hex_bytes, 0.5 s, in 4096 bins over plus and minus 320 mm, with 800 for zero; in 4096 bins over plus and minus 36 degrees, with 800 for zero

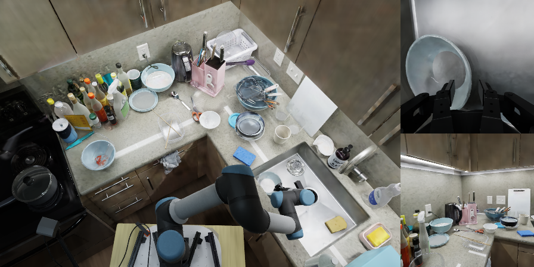R 447 1541 505, -21 90 37, 45 43 -78, 36. Camera 1450, 0 86 51, 100 0 0

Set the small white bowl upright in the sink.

6FF5CC5FF82A86C8E0947
